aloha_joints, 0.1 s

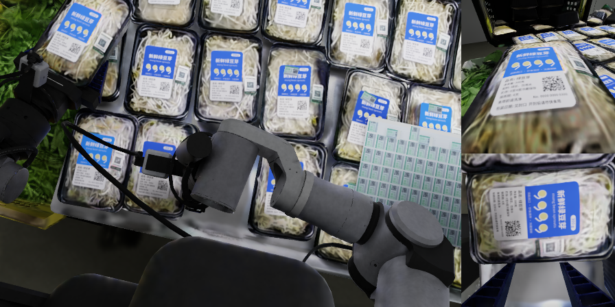R joints -54 -16 61 -98 -48 84 -101, 267 88 59, -1 31 -95, 100 3 0, 66. L joints 2 58 -27 -90 54 -18 93, 448 341 99, 93 -27 -26, -28 -96 0, 103. Camera 143 -12 1122, 17 4 -98, 21 -98 0
[0.040, 1.015, -0.475, -1.563, 0.949, -0.309, 1.618, 0.99, -0.951, -0.279, 1.070, -1.706, -0.840, 1.469, -1.765, 0.64]

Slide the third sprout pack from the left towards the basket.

[0.040, 1.015, -0.475, -1.563, 0.949, -0.309, 1.618, 1.00, -0.982, -0.264, 1.092, -1.680, -0.854, 1.448, -1.744, 0.64]
